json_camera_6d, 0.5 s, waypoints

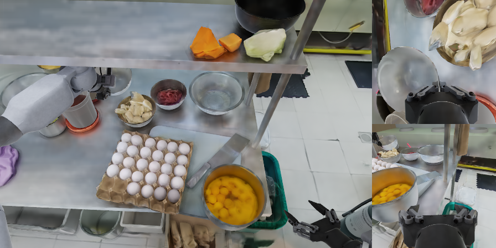R 339 251 725, -29 -30 91, 94 -25 22, 89. L -339 -133 1060, 0 9 100, -5 99 -9, 4. Camera 882, 0 -58 -81
{"right": {"position": [0.339, 0.251, 0.725], "rotation": [-0.162, -0.922, -0.353, 0.944, -0.249, 0.217], "gripper": 0.089}, "left": {"position": [-0.339, -0.133, 1.060], "rotation": [0.999, 0.049, -0.007, -0.049, 0.994, -0.094], "gripper": 0.004}}

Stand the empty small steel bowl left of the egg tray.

{"right": {"position": [0.339, 0.251, 0.726], "rotation": [-0.162, -0.922, -0.352, 0.944, -0.249, 0.217], "gripper": 0.089}, "left": {"position": [-0.302, -0.144, 0.984], "rotation": [0.975, 0.221, -0.040, -0.205, 0.948, 0.242], "gripper": 0.000}}
